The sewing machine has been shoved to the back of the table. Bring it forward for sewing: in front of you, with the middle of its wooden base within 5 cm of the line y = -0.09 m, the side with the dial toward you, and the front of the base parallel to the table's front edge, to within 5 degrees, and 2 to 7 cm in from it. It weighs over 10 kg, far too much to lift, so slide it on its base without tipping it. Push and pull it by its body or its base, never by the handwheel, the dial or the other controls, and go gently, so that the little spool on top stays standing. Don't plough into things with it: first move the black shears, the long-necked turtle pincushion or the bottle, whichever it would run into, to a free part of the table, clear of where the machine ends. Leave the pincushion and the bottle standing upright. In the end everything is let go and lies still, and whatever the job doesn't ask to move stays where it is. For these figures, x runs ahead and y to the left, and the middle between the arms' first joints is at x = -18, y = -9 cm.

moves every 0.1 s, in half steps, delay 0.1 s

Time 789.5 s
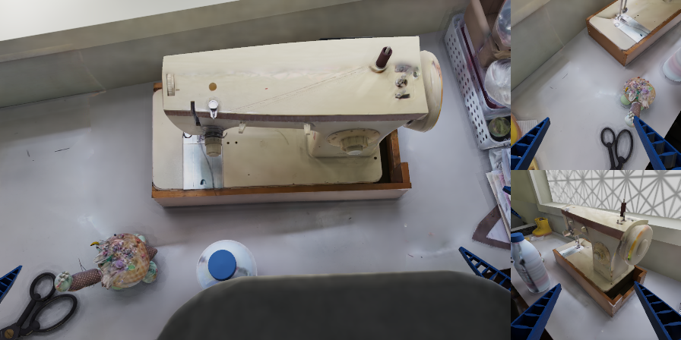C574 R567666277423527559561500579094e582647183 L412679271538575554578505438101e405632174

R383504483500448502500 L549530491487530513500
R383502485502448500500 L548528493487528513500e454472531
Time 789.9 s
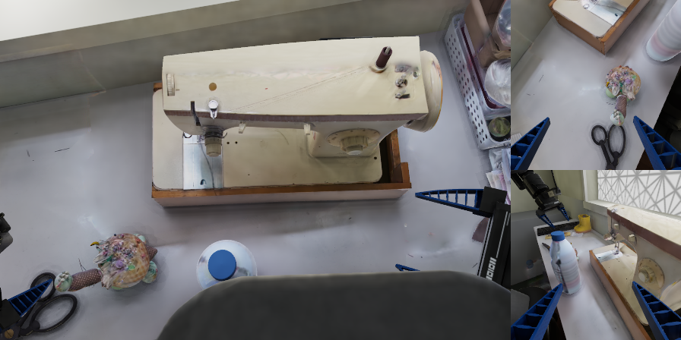C574 R547667274409526532533501594090e588647190 L420685270540582541566505425101e398627178

R383504481500448500495 L548526493489530515500
R385502485502448500494 L548526495489530513500
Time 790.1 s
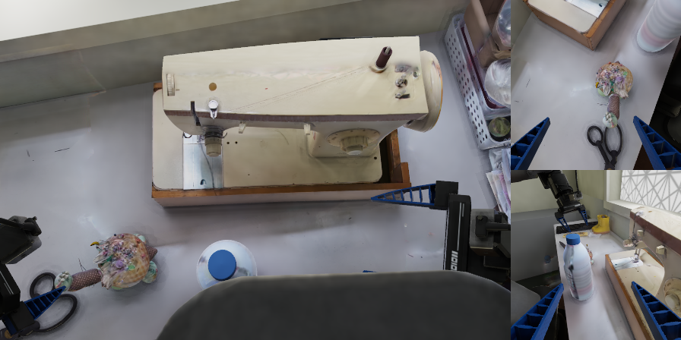C574 R532668272404526512512501599087e594647199 L426688268539587530555505417101e393625184

R385502487502448500500e509512619 L548528493487530513500e458478576
R398502490502456500500e508502615 L544524495489528511500e457472580
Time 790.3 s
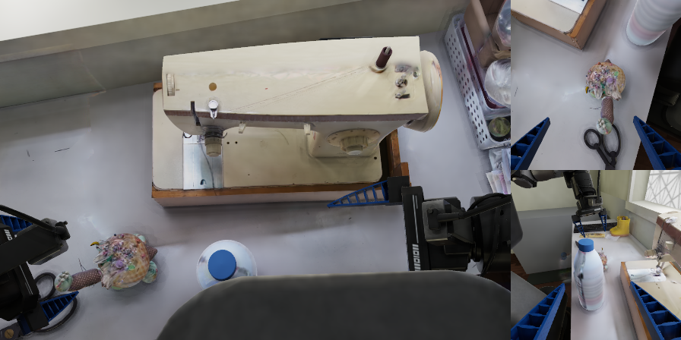C574 R520668271404526494494500600084e594649210 L431691267537590523546503411101e389625190

R412504489500460500500 L541522492489526511500
R442502493500474500500 L530516498493518510500
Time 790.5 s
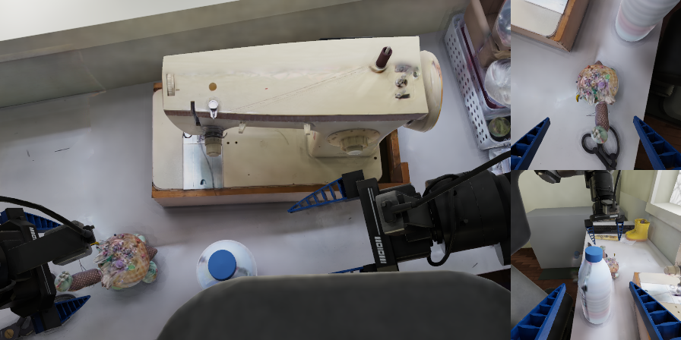C574 R510669269405526480479500598083e595650220 L435694267535592516538501407101e386622198

R464500498502484500500 L522510501496514506500e485488547
R486502499500492500500e515486527 L510504499498506502500e486480527
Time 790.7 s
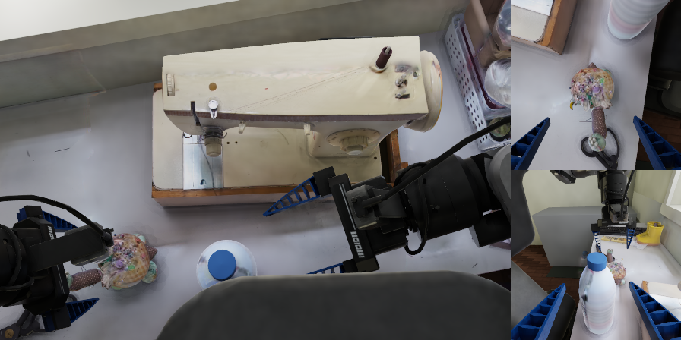C574 R505669269407526473472500596083e593650227 L438695266533594512532500405101e385623203

R494500500e519484515
R502504498
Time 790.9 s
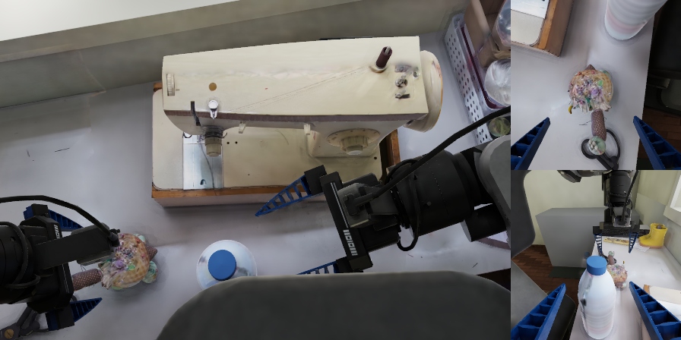C574 R504668269408525471469500595083e593650229 L439696266533594511531500405101e383621205

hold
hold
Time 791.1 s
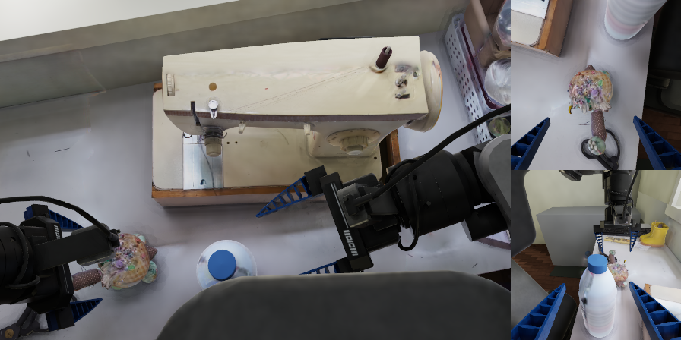C574 R504669269408526470469500595083e594649230 L439696266533594511531500405101e384621205

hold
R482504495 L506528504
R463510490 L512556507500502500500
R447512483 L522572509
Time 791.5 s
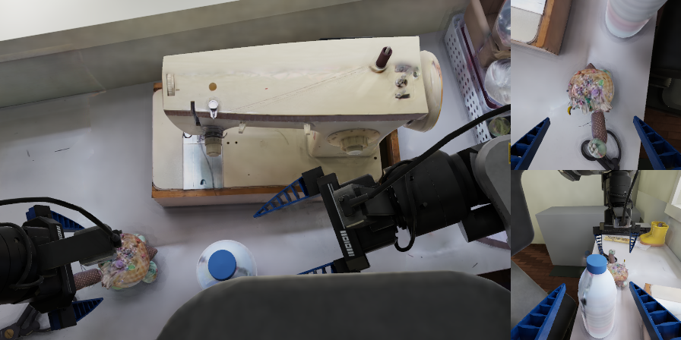C574 R502670268408526471470500595083e593649230 L439699267532594511530500405101e384623206

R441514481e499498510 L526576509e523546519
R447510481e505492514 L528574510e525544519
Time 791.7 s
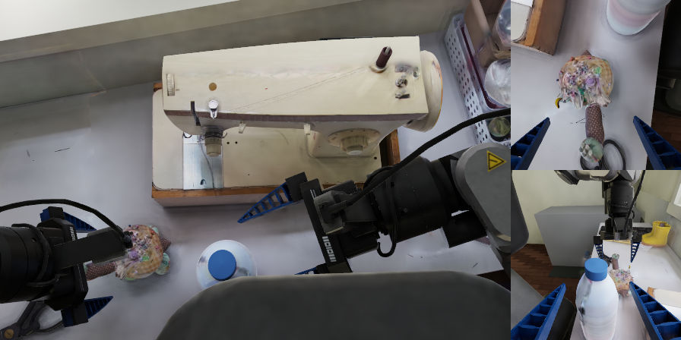C574 R498671267408526471470500595083e592651229 L440705267532594510530500405101e386627206

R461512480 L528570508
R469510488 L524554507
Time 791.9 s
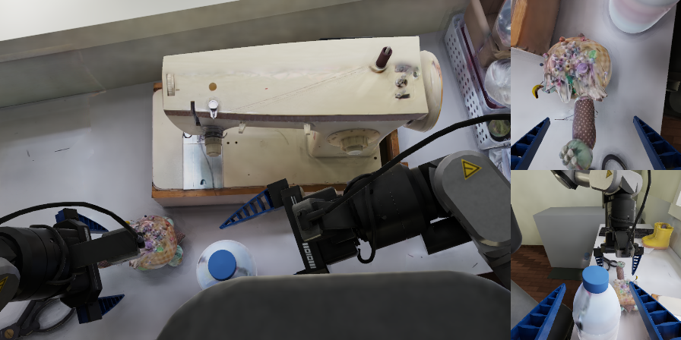C574 R491672265408526471470500595083e592650231 L443715268532594510530500405101e389632208

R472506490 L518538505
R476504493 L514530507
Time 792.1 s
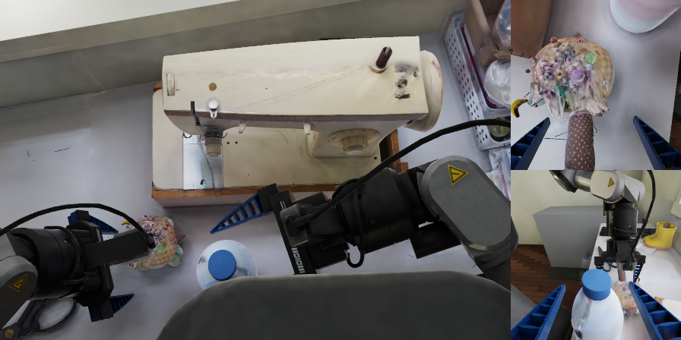C574 R489673264408526470469500595083e591651231 L445720269533594510530500405101e391636209

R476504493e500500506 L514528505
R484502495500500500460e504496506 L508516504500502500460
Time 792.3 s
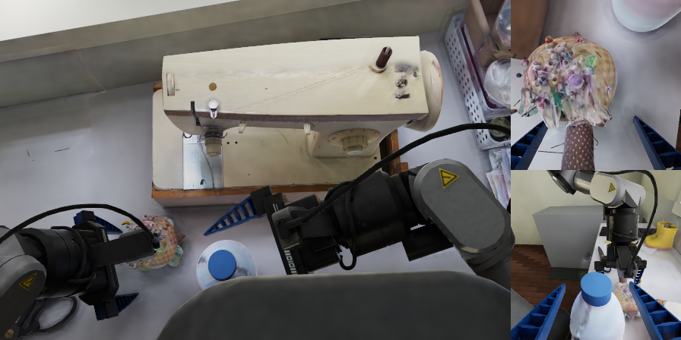C574 R486674264408526470470500595083e590651232 L446723269533594510530500405101e393638210

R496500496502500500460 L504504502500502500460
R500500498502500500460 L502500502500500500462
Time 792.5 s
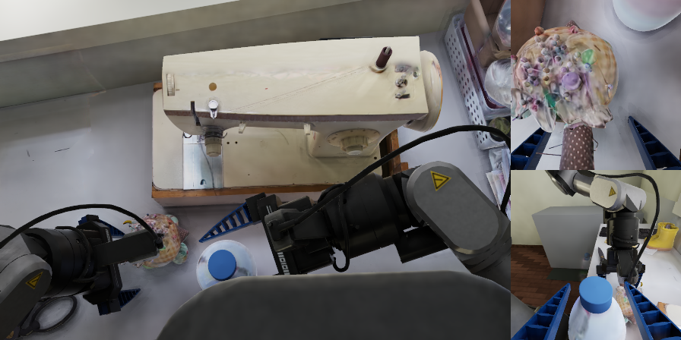C574 R485674263408526470470500595060e590651232 L447724269532594510529500404079e394638210

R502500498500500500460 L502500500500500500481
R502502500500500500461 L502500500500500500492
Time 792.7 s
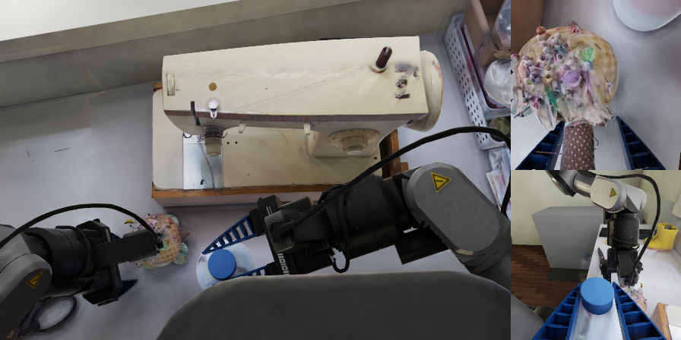C574 R485674263408526471470500595038e590651232 L447724270532594510529500404055e394639210

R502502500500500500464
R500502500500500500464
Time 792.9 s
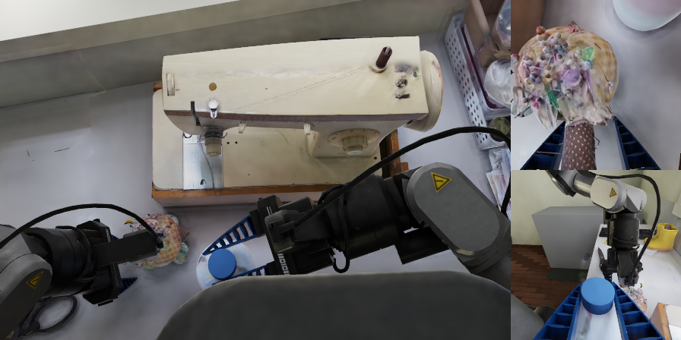C574 R485674263408526471469500595037e590651232 L447724270532594510529500404051e394639210

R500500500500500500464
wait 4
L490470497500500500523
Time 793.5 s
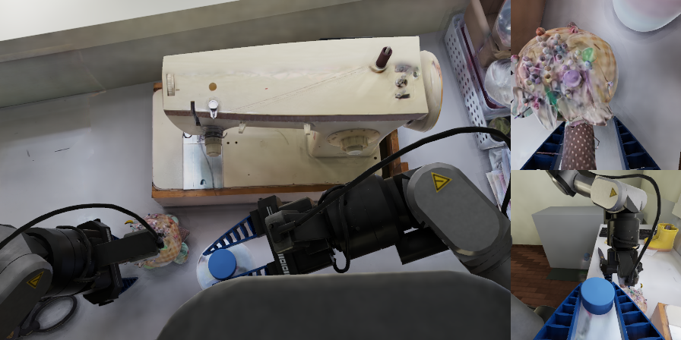C574 R485674263408526471469500595037e590651232 L447724270532594510529500404051e394638210

L480440495500500500523
L486426503500494500540
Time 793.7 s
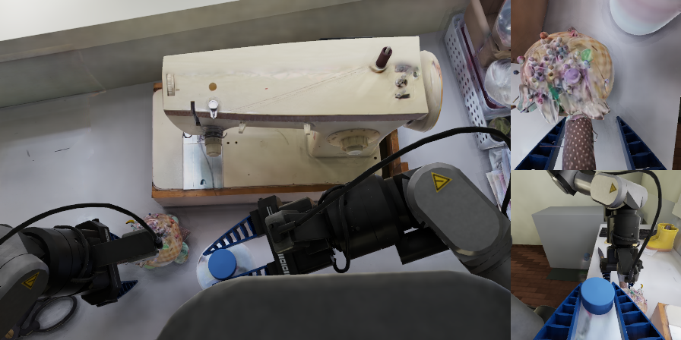C574 R485674263408526471469500595037e590651232 L447722269533594510529499404059e393638210

L501426510500488500529
L536460528502478500517
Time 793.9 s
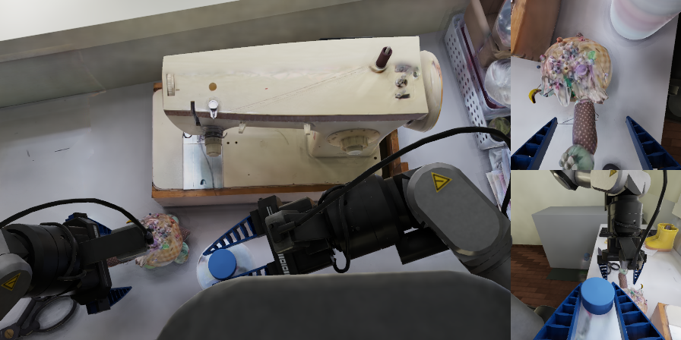C574 R485674263408526471469500595037e590651232 L446713269533594510533499405090e390634210

L564494542502470502500
L566530534502484498500
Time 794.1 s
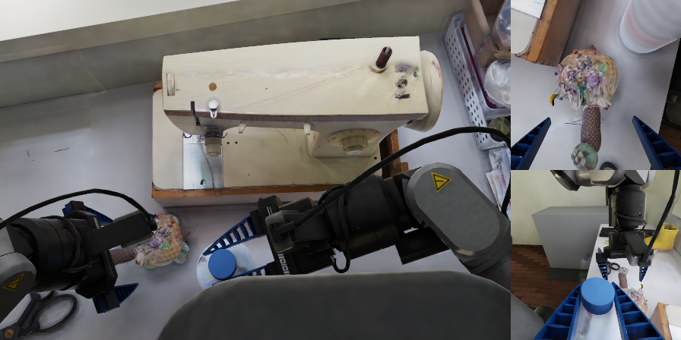C574 R485674263408526471469500595037e590651232 L449710273530594514542500409100e392636212

L549552525e528530536
L525556511e515514527
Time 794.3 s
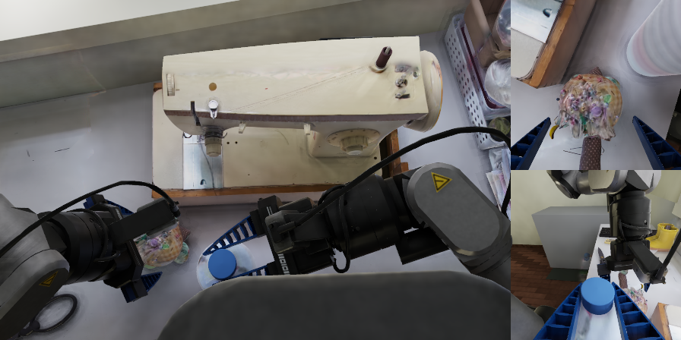C574 R485674263408526471469500595037e590651232 L456713276531594516546500411100e396641215

L516546507
L512538507
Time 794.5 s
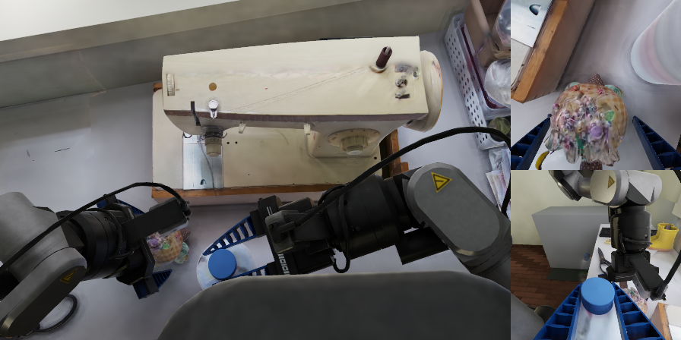C574 R485674263408526471469500595037e590651232 L458719277531594516546500411100e398643217

L510534505
L506518502498500500460
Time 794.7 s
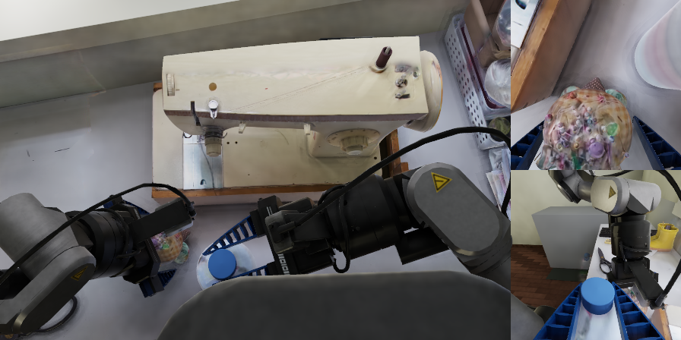C574 R485674263408526471469500595037e590651232 L460722278531594516546500411100e399644218

L502506500498500500460
L500500502500500500463
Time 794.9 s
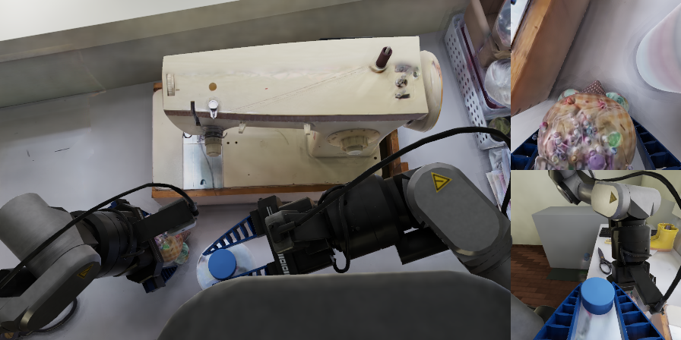C574 R485674263408526471469500595037e590651232 L460724278531594515546500411082e400645218

L498502500500500500474
L498502500500500500475
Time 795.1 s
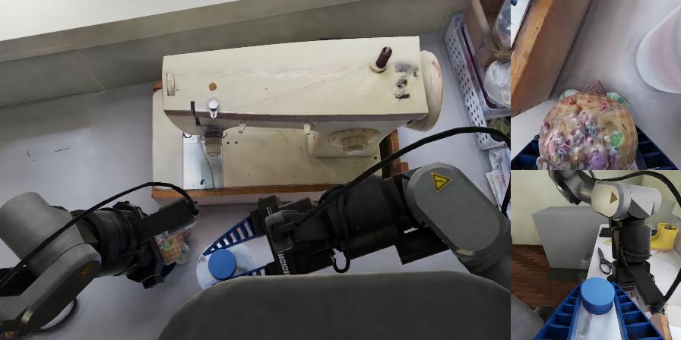C574 R485674263408526471469500595037e590651232 L460724278531594515546500411076e400645218

L498500500500500500475
L498500500500500502475
hold
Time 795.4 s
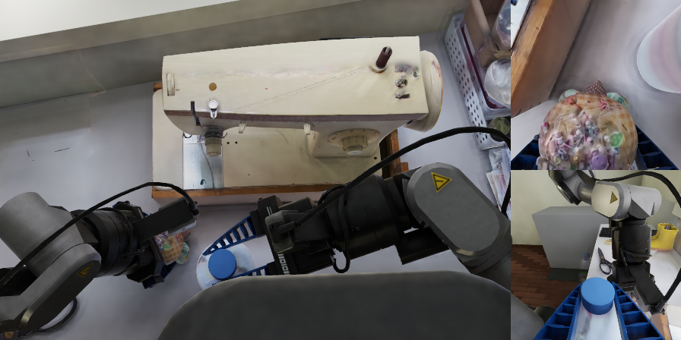C574 R485674263408526471469500595037e590651232 L460724278531594515546500411076e400645218

hold
hold
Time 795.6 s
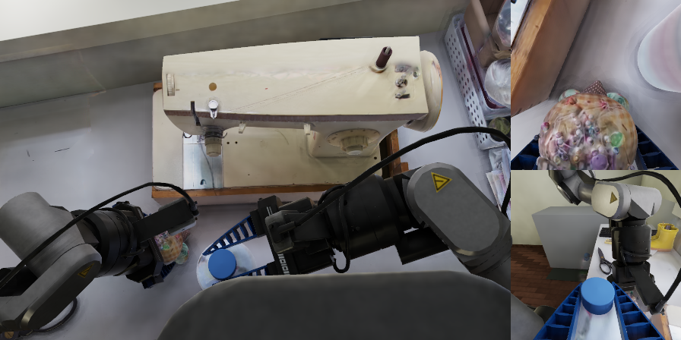C574 R485674263408526471469500595037e590651232 L460724278530594515546500411076e400645219

hold
R498474502 L498474500
R496448502 L496448502
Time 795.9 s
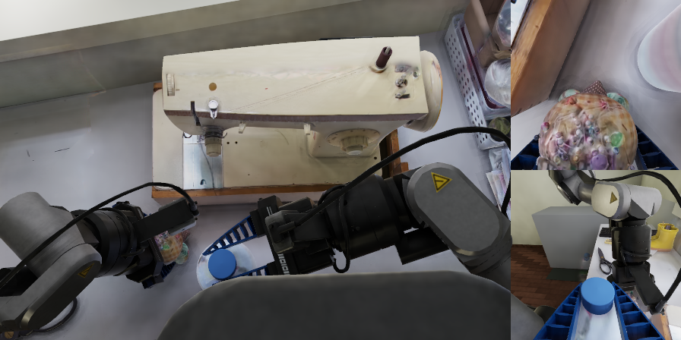C574 R485674263408526471469500595037e590651232 L460724278530594515546500411076e400645219

R463446512502508502490 L461450514
R431462520502516502490 L429468520502504500490
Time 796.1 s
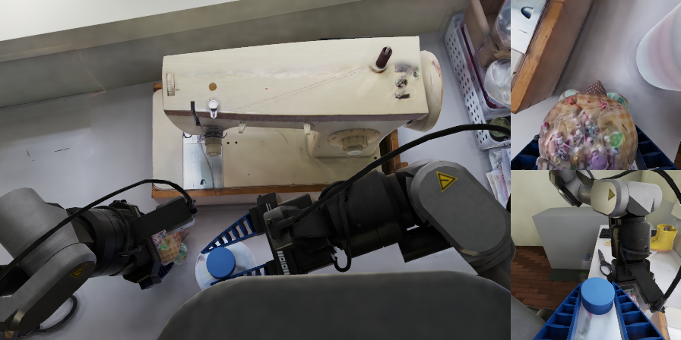C574 R484669264408527472471501596037e591650233 L459718278531594515545499411076e398643219

R407476517502520502490 L402486525
R399482518502520504490 L396496526500502502490
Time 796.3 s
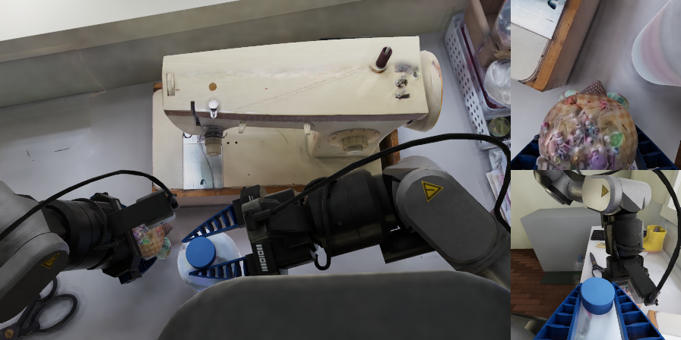C574 R476667267406527479479501598037e588652234 L452715280531594515543500410076e394638219

R395484518502520504490 L396500534
R395486520502520504490 L398500540500502500490
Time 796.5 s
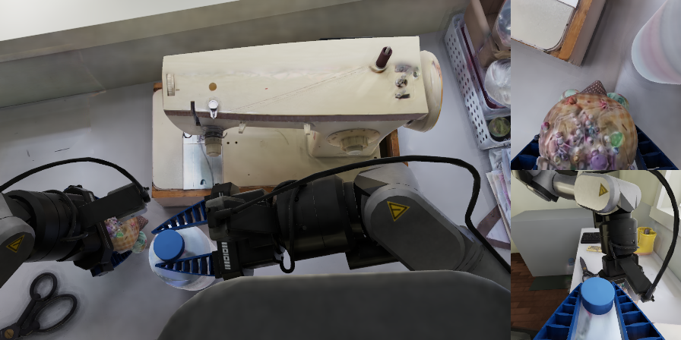C574 R466667270405528487487501599037e582654235 L441715282531594514542499409076e390634219

R395486518502520504490e414528493 L403498553
R395488518500522504490e410526491 L405498559502502502490
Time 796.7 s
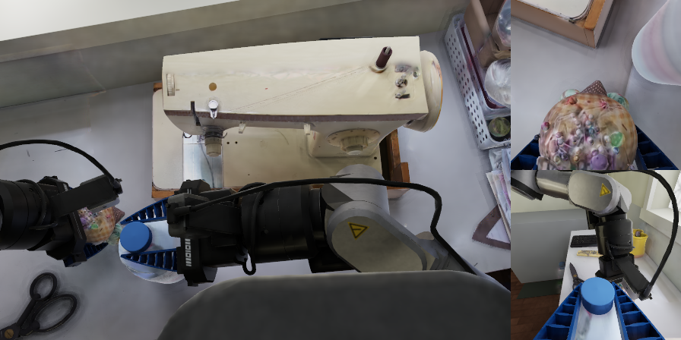C574 R456667272404528495495500600037e575657235 L432715286532594513540499409076e388631220

R395486518498522506490 L410498563
R397488518500520504490 L412496563500502502490
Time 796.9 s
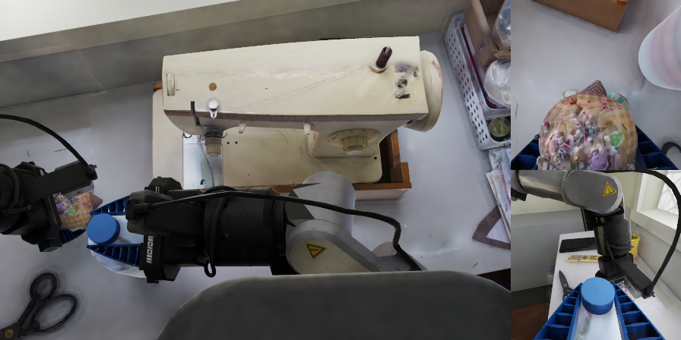C574 R449667275404528502502500600037e568659235 L425716291532594513539499408076e388630223

R401488518500522504490 L420498562500502500490
R405490517500522504490e415500487 L426502560502502500490
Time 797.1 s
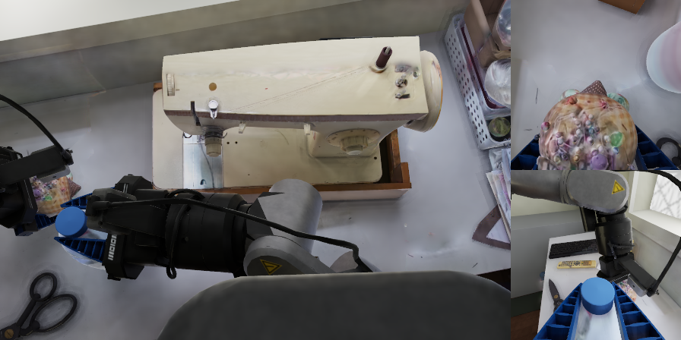C574 R436667278405528512512500599037e556660233 L413716298531594512538500407076e389629229

R438510506500512504490e459496510 L452520539
R466526498 L479534521
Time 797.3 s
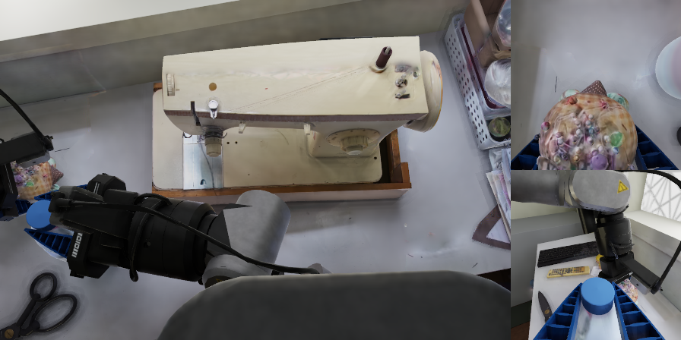C574 R428667280405527519520500598037e549661231 L407717303531594513537500407076e390630234

R490530499 L496534506
R496518498 L498522504
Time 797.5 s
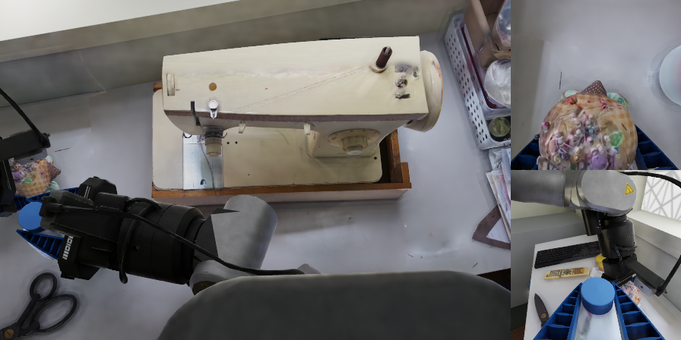C574 R426671280406527519520500598037e548660233 L405720304531594513537500407076e392631236

R498508500e518494533 L500516502
R498508498e522492537 L500516500
